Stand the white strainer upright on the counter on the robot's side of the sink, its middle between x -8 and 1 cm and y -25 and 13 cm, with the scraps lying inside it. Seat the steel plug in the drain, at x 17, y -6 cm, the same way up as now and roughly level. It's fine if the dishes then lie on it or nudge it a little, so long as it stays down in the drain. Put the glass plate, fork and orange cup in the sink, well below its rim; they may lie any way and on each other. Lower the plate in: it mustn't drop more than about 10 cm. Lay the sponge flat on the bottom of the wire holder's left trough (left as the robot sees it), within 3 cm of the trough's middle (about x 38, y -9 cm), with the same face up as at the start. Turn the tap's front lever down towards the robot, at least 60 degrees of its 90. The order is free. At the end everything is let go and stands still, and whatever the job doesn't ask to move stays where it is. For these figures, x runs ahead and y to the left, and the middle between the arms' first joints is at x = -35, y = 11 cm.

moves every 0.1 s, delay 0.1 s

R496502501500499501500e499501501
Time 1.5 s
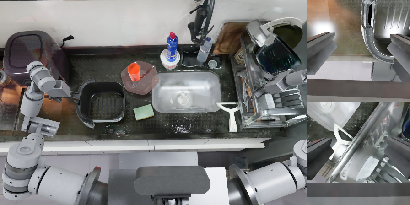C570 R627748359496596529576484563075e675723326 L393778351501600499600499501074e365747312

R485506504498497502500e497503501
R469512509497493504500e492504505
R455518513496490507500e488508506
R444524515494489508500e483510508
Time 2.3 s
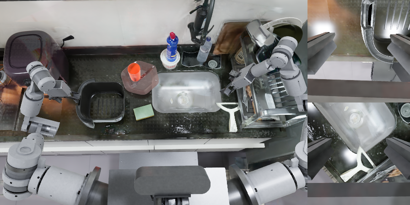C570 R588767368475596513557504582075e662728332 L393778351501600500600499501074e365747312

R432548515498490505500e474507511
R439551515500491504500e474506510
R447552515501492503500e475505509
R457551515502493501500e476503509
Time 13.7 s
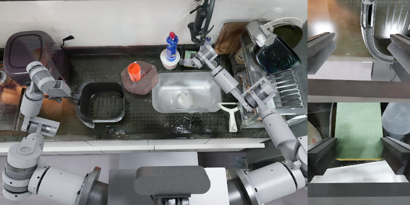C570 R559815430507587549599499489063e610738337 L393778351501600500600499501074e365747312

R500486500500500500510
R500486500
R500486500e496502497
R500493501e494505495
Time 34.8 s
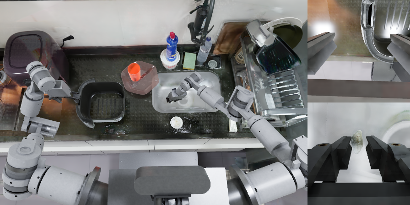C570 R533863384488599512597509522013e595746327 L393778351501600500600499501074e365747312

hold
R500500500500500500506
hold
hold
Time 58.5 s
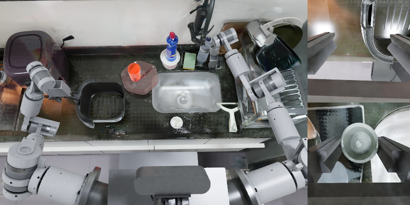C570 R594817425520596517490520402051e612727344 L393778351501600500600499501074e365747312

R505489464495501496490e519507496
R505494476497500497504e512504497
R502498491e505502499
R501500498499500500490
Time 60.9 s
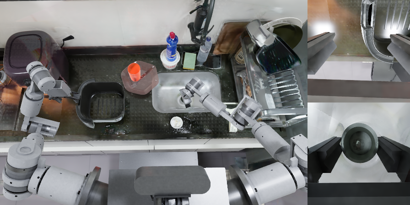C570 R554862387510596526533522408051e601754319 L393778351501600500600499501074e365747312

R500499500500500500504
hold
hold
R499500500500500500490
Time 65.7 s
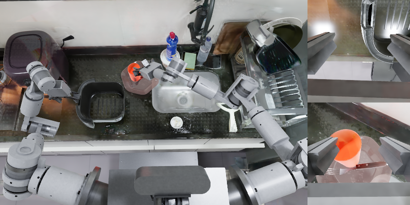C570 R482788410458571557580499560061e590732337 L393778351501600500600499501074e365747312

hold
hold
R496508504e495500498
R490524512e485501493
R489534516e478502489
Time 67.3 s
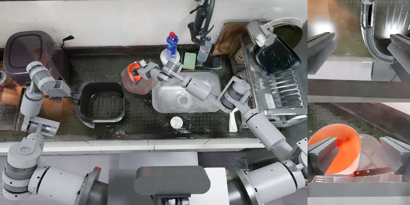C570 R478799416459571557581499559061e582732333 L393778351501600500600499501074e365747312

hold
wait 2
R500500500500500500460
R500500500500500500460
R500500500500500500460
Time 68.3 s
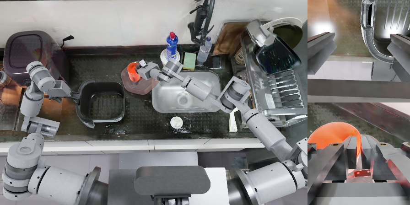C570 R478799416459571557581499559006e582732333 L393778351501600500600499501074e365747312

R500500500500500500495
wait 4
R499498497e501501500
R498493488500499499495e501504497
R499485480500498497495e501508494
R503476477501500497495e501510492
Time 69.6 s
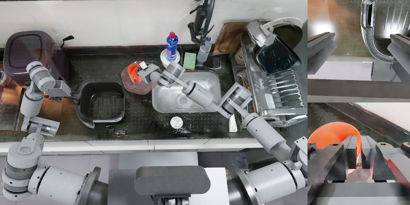C570 R484778404465570562583493556006e583738328 L393778351501600500600499501074e365747312

R553453502503515502495e503511490
R554462502502515502495e503509491
R546473501501512502495e502507493
R528485500500507501495e501504496
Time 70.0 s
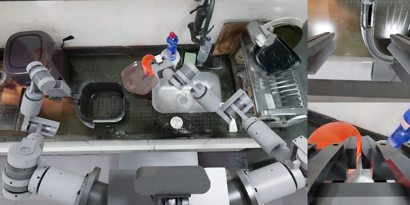C570 R505760405477567571593493537006e584742324 L393778351501600500600499501074e365747312

R511496500e500501499
R502500500
hold
hold
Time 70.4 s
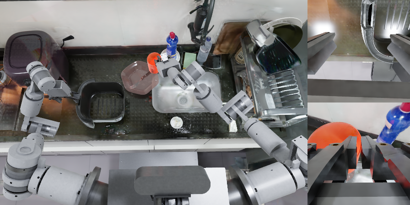C570 R510757405480567572594494533006e585743323 L393778351501600500600499501074e365747312

hold
R502505501500501501495e501503497
R509519505499503503495e506513489
R519538509497505505495e511524478
R531556510496508506495e516533466
R545571509497510506495e521538456
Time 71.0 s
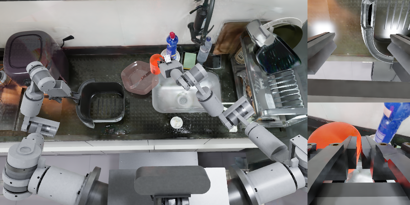C570 R516768408480567571596500527006e588751315 L393778351501600500600499501074e365747312

R560582505497512505495e526538448
R573589497497513503495e527535442
R583590488497513500495e527530438
R588586479498513498495e526523439
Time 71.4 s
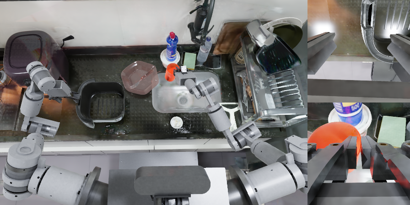C570 R538798411486569571599507512006e598765296 L393778351501600500600499501074e365747312

R585576472498511496495e524516442
R576563469498508495495e520510450
R559545473499506496495e516506461
R535526482500504497495e509503477
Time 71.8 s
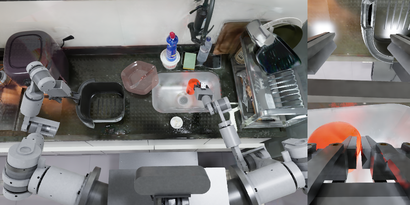C570 R577833399503571570600501494006e609772272 L393778351501600500600499501074e365747312

R512509493e504501491
R502501499
hold
hold
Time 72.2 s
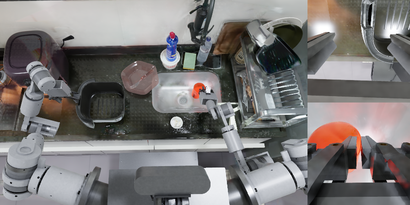C570 R583838396506571570600499492006e611773267 L393778351501600500600499501074e365747312

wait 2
R499496495500500501522
R499492491500500500522
R499491490499500500518
R499491490e508501495
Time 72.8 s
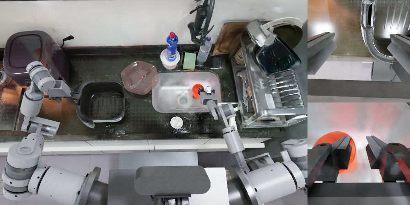C570 R584835395506571570600500491024e612773265 L393778351501600500600499501074e365747312

R499491490e509501495
R500491490
R499492492
R499496496
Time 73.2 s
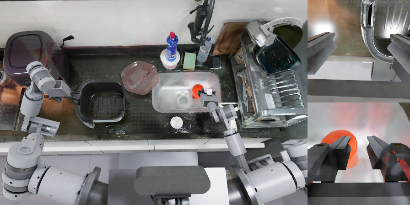C570 R583831391506571570600500491025e613773263 L393778351501600500600499501074e365747312

hold
hold
hold
R495500500500500501500e501500500
R482499502501501506500e499500503
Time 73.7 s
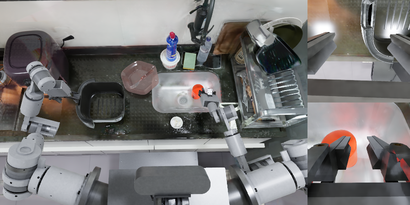C570 R583830390506571570600500491025e613773263 L393778351501600500600499501074e365747312

R465498504500502513500e496500507
R450496504499503519500e493499512
R438493504499505523500e491499514
R429491502498506525500e489498517
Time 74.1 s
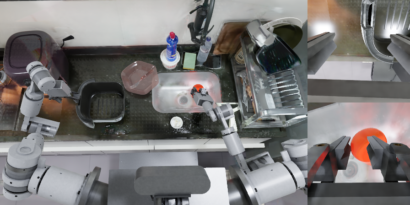C570 R566829391493572569596523486025e611773266 L393778351501600500600499501074e365747312

R424487500496506527500e488498519
R423484498494505528500e488497520
R425482495492505527500e488496520
R430481492491506525500e488496519
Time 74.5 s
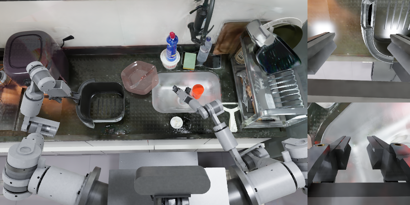C570 R537824390473570566580554476025e607772273 L393778351501600500600499501074e365747312

R437480491491505523500e489496517
R446482491491504520500e491496515
R457485492492504516500e492496512
R468488494494502511500e494497509
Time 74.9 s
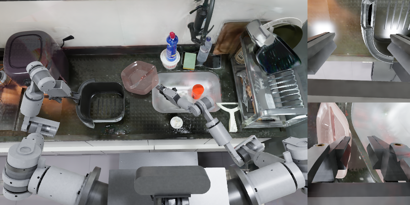C570 R508816385452566558552574458025e602771280 L393778351501600500600499501074e365747312

R482493496496501507500e497498505
R494497499e500500502
hold
hold
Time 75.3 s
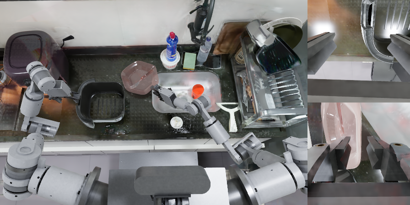C570 R501813383447564556544576453025e600770283 L393778351501600500600499501074e365747312

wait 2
R495504504e497499503
R487514513e491495512
R482521519e487492518
R486516516e490493515
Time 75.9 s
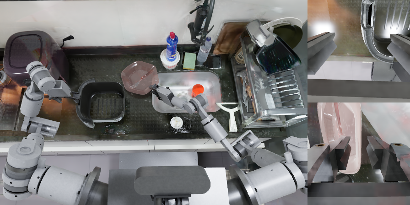C570 R499817386448565556545576453025e599769285 L393778351501600500600499501074e365747312

R494505507e496497507
R498500501
hold
hold
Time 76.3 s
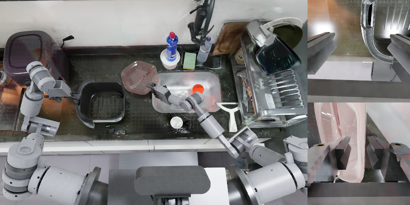C570 R495820390447564556544577454025e596767289 L393778351501600500600499501074e365747312

hold
R500500500500500500474
R500499500501500500474
R500500500501500500486
hold
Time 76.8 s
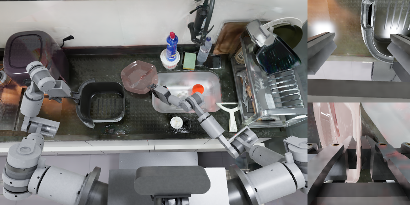C570 R495821390447564556544577453005e596767289 L393778351501600500600499501074e365747312

R500500500500500500496
R501499500500500500496
R500500500
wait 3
R505497498499499499496e502501499
R518491493497497499496e509504495
R531484485495494499496e518507489
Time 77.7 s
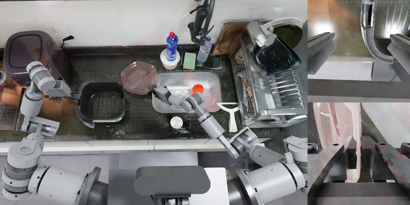C570 R496820388447566554546576454005e597768288 L393778351501600500600499501074e365747312

R540477478495492499496e523508486
R541473474497490500495e524508485
R535474475500489500495e521506486
R522483482500493500495e513503491
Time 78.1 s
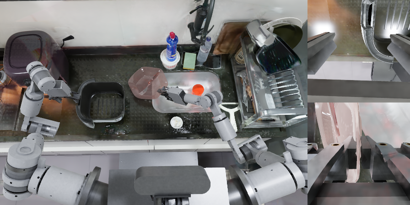C570 R510812379442569543553572456005e605770283 L393778351501600500600499501074e365747312

R508493493e505501497
R501498499
hold
hold
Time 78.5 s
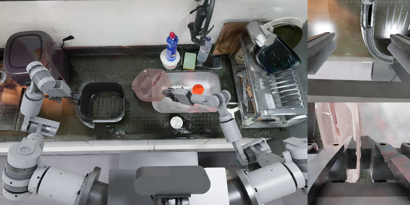C570 R517808375440570540556572459005e609771281 L393778351501600500600499501074e365747312

hold
R519499500499501499495e508501497
R560498497498504496495e524504489
R589497491497506493495e535504482
R574498490498504494496e529503485
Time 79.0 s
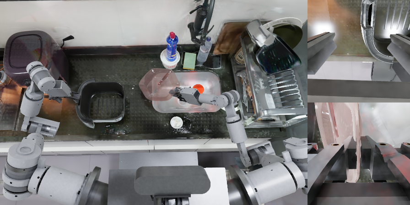C570 R533806374444572540557569456005e614772279 L393778351501600500600499501074e365747312

R531499495499502498495e513501493
R505499499
hold
hold
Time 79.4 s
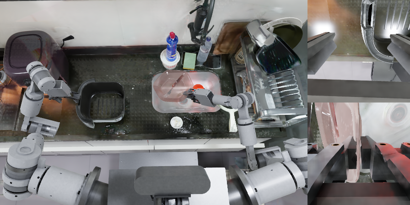C570 R547806373448575541559566453005e621773275 L393778351501600500600499501074e365747312

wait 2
R500509502500499499495e500500501
R501531506498497497495e500500503
R503555507496496495495e499499506
R505570505495495494495e499499506
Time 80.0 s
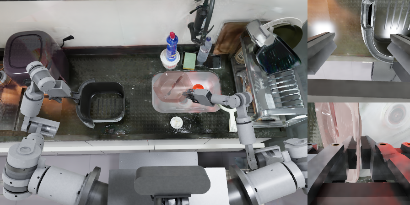C570 R547815375449577538562564454005e620773276 L393778351501600500600499501074e365747312

R508573500495495494495e498499507
R509562497496496494496e499499505
R507540496497497496496e499499504
R503514499e500500502
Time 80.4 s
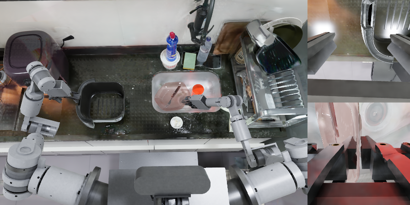C570 R551844374454584529571554455005e620772278 L393778351501600500600499501074e365747312

hold
hold
hold
hold
R499500500500500500540
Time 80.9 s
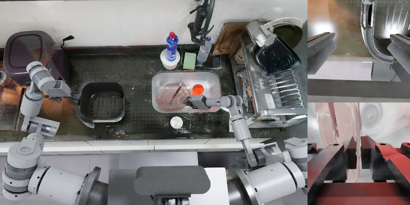C570 R552846374455585528571553455005e620772279 L393778351501600500600499501074e365747312

R499500500500500500540
R500500500500500500540
R500500500500500500528
R500500500500500500514
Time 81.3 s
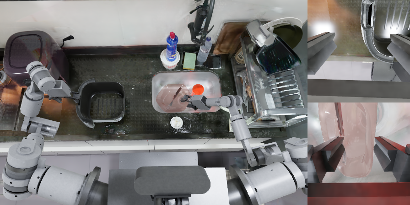C570 R551846374454584528571554455049e620772279 L393778351501600500600499501074e365747312

R501500499500500500507
R501500500
hold
hold
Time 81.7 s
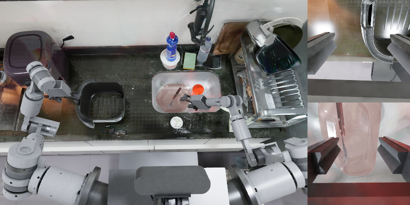C570 R551845374454584528571554455058e620772279 L393778351501600500600499501074e365747312

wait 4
R499495500500501500500e499500500
R497482500499503500500e499500501
R496467499499506499500e499500502
R497455498499508499500e499500503
R501450496500509499500e498499504
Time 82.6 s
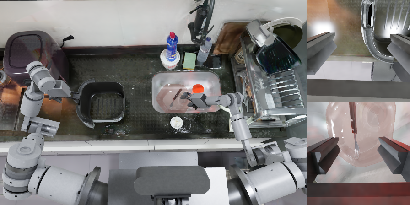C570 R550834374457585531567553449058e620772280 L393778351501600500600499501074e365747312

R504450494500511498500e498500503
R505455493500512499500e498499504
R505464494501510500500e499500503
R505479496501506499500e500500501
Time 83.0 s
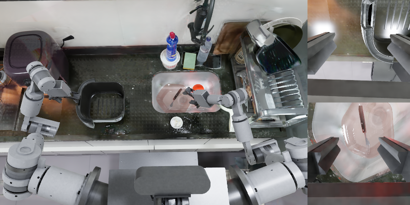C570 R551814372463585538558553438058e619772281 L393778351501600500600499501074e365747312

R503493498e500500501
hold
hold
hold
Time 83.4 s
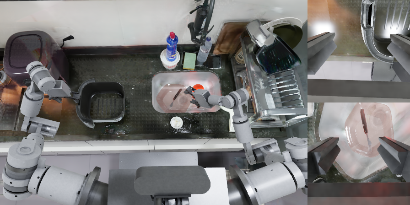C570 R552810371465585540556553437058e619772281 L393778351501600500600499501074e365747312

hold
hold
hold
hold
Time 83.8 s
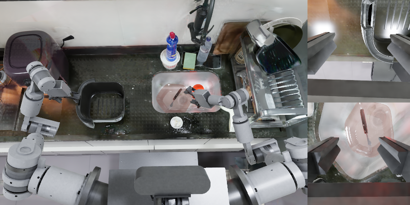C570 R552810371465585540556553437058e619772281 L393778351501600500600499501074e365747312

hold
hold
hold
hold
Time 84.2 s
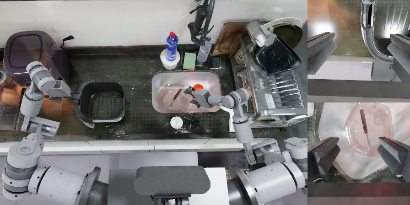C570 R552810371465585540556553437058e619772281 L393778351501600500600499501074e365747312

hold
hold
hold
hold
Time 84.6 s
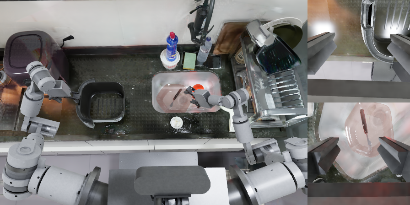C570 R552810371465585540556553436058e619772281 L393778351501600500600499501074e365747312

done
